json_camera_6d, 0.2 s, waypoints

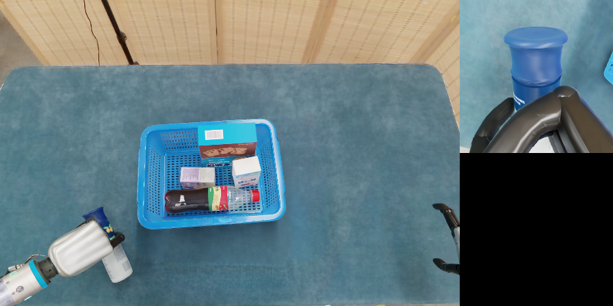R 421 166 641, -43 -4 90, -7 -99 -7, 102, tips -42 69 132, -47 155 128, -45 78 79, -57 79 65, -69 78 49. L -291 202 739, 9 26 96, 91 -41 2, 46, tips 16 88 122, 34 129 137, 36 77 86, 48 79 70, 62 79 57. Camera 842, 0 -39 -92
{"right": {"position": [0.421, 0.166, 0.641], "rotation": [-0.901, 0.095, -0.424, -0.070, -0.995, -0.074], "gripper": 0.102, "thumb": [-0.042, 0.069, 0.132], "index": [-0.047, 0.155, 0.128], "middle": [-0.045, 0.078, 0.079], "ring": [-0.057, 0.079, 0.065], "little": [-0.069, 0.078, 0.049]}, "left": {"position": [-0.291, 0.202, 0.739], "rotation": [-0.399, -0.876, 0.270, 0.912, -0.409, 0.022], "gripper": 0.046, "thumb": [0.016, 0.088, 0.122], "index": [0.034, 0.129, 0.137], "middle": [0.036, 0.077, 0.086], "ring": [0.048, 0.079, 0.070], "little": [0.062, 0.079, 0.057]}}

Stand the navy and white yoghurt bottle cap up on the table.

{"right": {"position": [0.421, 0.166, 0.641], "rotation": [-0.901, 0.095, -0.424, -0.070, -0.995, -0.074], "gripper": 0.102, "thumb": [-0.042, 0.069, 0.132], "index": [-0.047, 0.155, 0.128], "middle": [-0.045, 0.078, 0.079], "ring": [-0.057, 0.079, 0.065], "little": [-0.069, 0.078, 0.049]}, "left": {"position": [-0.264, 0.210, 0.724], "rotation": [-0.356, -0.925, 0.136, 0.931, -0.363, -0.036], "gripper": 0.000, "thumb": [0.016, 0.088, 0.123], "index": [0.034, 0.129, 0.137], "middle": [0.036, 0.077, 0.086], "ring": [0.048, 0.079, 0.070], "little": [0.062, 0.079, 0.057]}}
